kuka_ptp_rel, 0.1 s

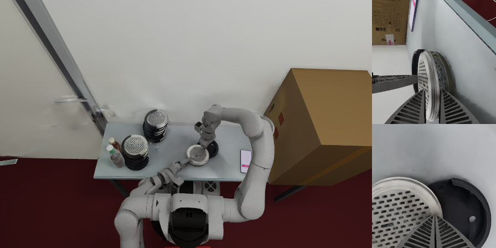R joints 44 -13 -146 -98 140 -49 -5, 448 -104 46, 1 0 -100, 70 -71 1, 0. L joints 128 0 -6 -141 78 -50 -33, 355 -12 41, 64 -66 -39, -27 28 -92, 23. Camera -152 25 1295, 53 0 -85, 4 -100 3

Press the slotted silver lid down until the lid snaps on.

R: PTP_REL {A1 -0.10, A2 0.03, A3 -0.01, A4 0.00, A5 0.01, A6 0.10, A7 -0.06}
L: GRIP(23.7)
